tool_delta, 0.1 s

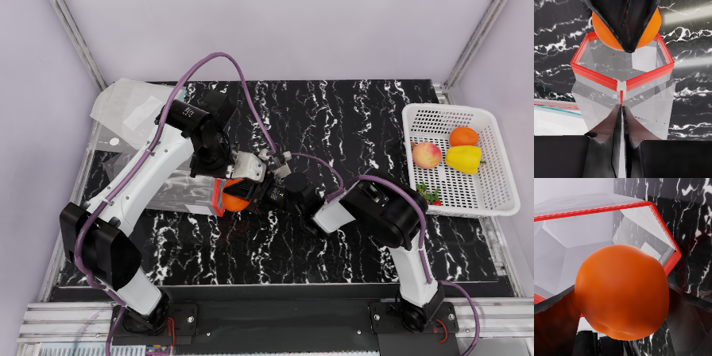R -81 864 463, -87 19 46, 25 96 8, 76. L -127 740 454, 19 97 14, -20 18 -96, 2. Camera 941, 0 86 51, 100 0 0

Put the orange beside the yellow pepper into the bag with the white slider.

R494497535497502501476 L500500500500500500498
